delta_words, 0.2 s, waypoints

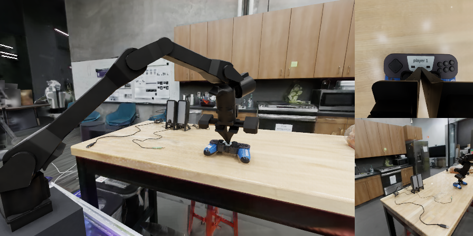R 176 186 564, 19 93 33, 87 -1 -49, 0. Camera 242, 0 18 98, 100 1 0

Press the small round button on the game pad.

R down 1 tipaway 0
